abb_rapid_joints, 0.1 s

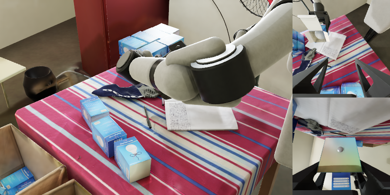R joints -84 55 -126 -98 -123 33 2, 350 -127 148, 48 72 -51, -87 48 -14, 66. L joints -58 73 -66 -110 28 -22 -71, 333 117 236, -30 -67 -68, -85 51 -13, 74. Camera -67 836 755, 47 -68 -56, -82 -57 0
T_ROB_R: MoveAbsJ [-83.6,54.8,-126.1,-98.2,-122.8,33.5,2.4], vmax, fine, tool0;
T_ROB_R: g_MoveTo 65.7;
T_ROB_L: MoveAbsJ [-58.4,72.7,-66.1,-109.9,27.9,-22.5,-71.3], vmax, fine, tool0;
T_ROB_L: g_MoveTo 74.5;

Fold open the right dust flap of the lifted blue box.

T_ROB_R: MoveAbsJ [-85.1,57.3,-125.7,-100.9,-119.9,27.5,5.0], vmax, fine, tool0;
T_ROB_R: g_MoveTo 62.4;
T_ROB_L: MoveAbsJ [-57.2,75.4,-65.9,-107.6,29.0,-27.8,-74.5], vmax, fine, tool0;
T_ROB_L: g_MoveTo 74.2;
